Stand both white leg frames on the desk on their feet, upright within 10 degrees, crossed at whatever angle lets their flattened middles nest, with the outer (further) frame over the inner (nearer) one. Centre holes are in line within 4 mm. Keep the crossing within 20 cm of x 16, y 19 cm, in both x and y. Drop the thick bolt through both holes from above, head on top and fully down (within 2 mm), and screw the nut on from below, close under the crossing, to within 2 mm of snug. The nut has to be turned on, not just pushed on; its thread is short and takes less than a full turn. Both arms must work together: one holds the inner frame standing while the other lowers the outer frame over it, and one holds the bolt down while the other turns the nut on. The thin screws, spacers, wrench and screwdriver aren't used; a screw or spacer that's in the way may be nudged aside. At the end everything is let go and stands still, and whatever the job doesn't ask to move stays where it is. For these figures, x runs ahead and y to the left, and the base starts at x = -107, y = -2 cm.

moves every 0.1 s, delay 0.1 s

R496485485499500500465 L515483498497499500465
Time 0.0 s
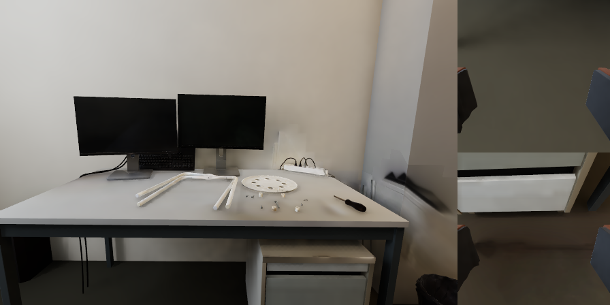C509 R616701388498567574600503500072e620656255 L385704386498569572600501502072e384655256 E500510

R494469470498500499465 L531464496495499499465
R493464466499500498485 L538458497496500498485
R494466464 L538457496496500499500
R494466464498500499500 L538457497496499499500
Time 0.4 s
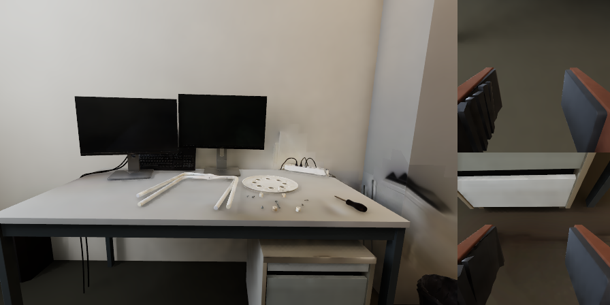C509 R612689376498568573600502501040e616656248 L395691383496575566600501504038e390656260 E500510

R493465466 L537458497496499499500
R495464475500500500500 L537458497495499499500e516477522
R499478486498502500500e320447531 L522473499e498478512
R492481483500501506500e374447524 L523471499498501499500
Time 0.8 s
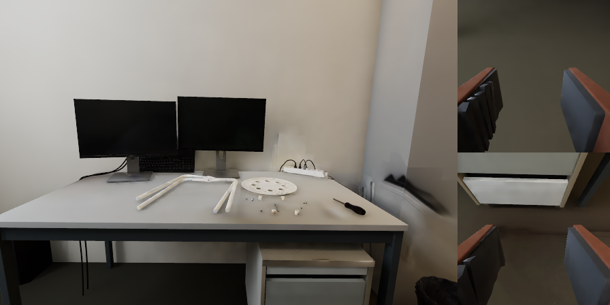C510 R608685363500569572600498502039e592660239 L406685380496579561600500506038e395661267 E500510

R490486484498502505500e449457503 L516481497
R497490492497504500500 L507491501
R502478500501502503500 L516480497498499500500e497478508
R502477498500502501500 L516480497e493476508
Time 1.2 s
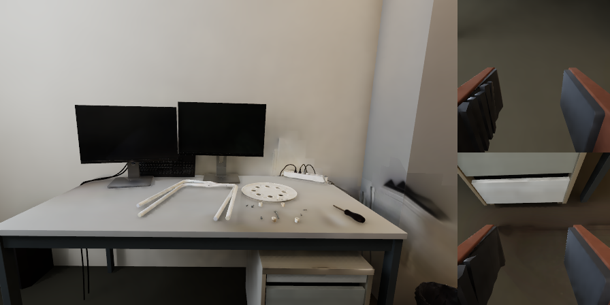C510 R604684358498570571600504499039e564650243 L411685378496582558600500506038e396658268 E500510

R504472500500501502500e497474504 L522473499498501499500
R501476499499502502500 L516480497
R502487498498503498500 L509489502
R501478499501501502500 L515481497497499500500e499479510
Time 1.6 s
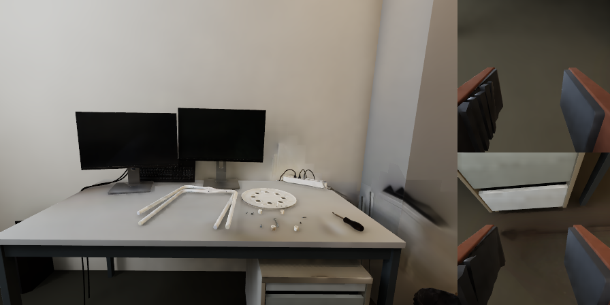C509 R603683356498570571600506497039e563649241 L417685376497583556600499506038e396656269 E500510

R502477498500502501500 L516481498e495476510
R504472500500502502500 L521472499498500500500
R501476498499502502500 L516479497
R502487497498503498500 L508490501e490480501
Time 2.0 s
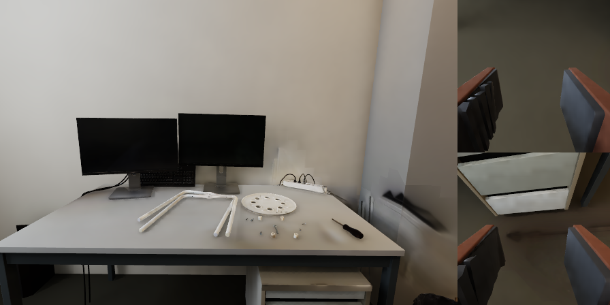C509 R604683358497570572599510495039e564649242 L423686376495586552600500508037e397656274 E500510

R502478500501501502500 L516481496498500499500e497478510
R502477498499502501500 L516481498
R504472500500502502500e497474505 L523473499498500499500
R502476499500502501500 L516479497
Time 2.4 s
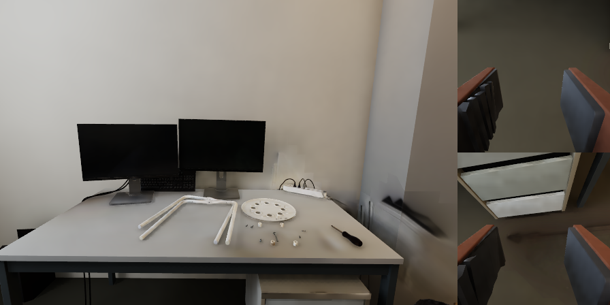C510 R605688357497570572599511492039e566654241 L430694374496587549600500509037e398660275 E500510

R502487497498503498500 L509489501e491480506
R502479499500501503500 L516481497497500500500e498477514
R502477498499502501500 L516481498
R503472501501502502500 L523472499498500499500
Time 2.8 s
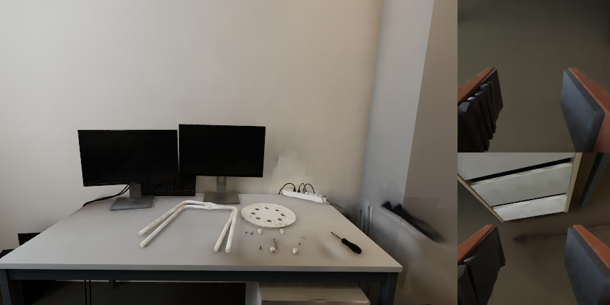C509 R605684360497570571599514491039e567650244 L436691375495589546599500510037e400655281 E500510

R501476499500502502500 L516479497
R503488496498502498500 L509490501e490480506
R502478500501501502500 L516481496497500499500e498476514
R502477498499502501500 L515480498
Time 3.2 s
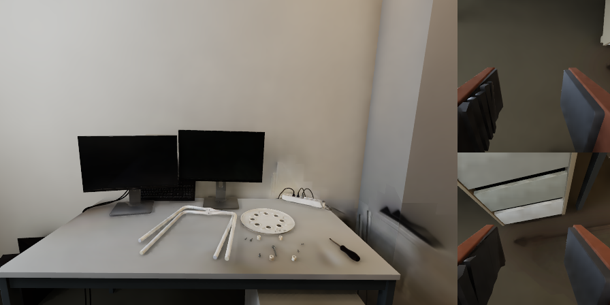C509 R605687359498570572598516488039e566652242 L440696374495590543599500511037e402656283 E500510

R504472501500502503500 L524471499498500499500
R501476499500502502500 L517480497
R502487497498503498500 L510490501e492479507
R502479499500501502500 L516480497498500499500e499474515
